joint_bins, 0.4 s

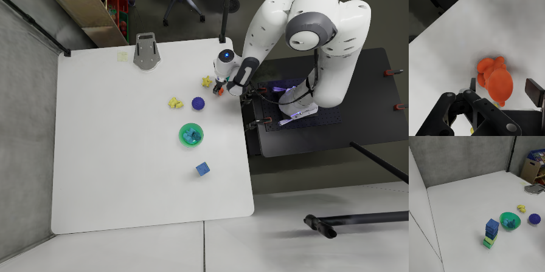R joints -25 29 -1 -146 -1 175 15, 388 -181 68, 0 0 -100, 62 78 0, 72. Camera 543 276 1131, -2 -15 -99, -99 12 0

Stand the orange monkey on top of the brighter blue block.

128 128 128 128 128 128 128 211
